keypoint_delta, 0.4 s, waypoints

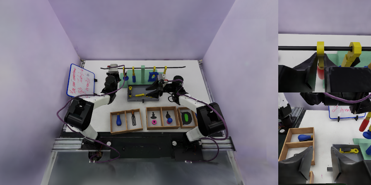R 46 727 445, -100 0 -4, -4 1 100, 37. L -179 743 635, -2 -1 100, 100 1 2, 12. Camera 950, -1 86 52, 100 1 0

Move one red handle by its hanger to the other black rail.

R500500500500500504500500496 L444500497497503499510501500
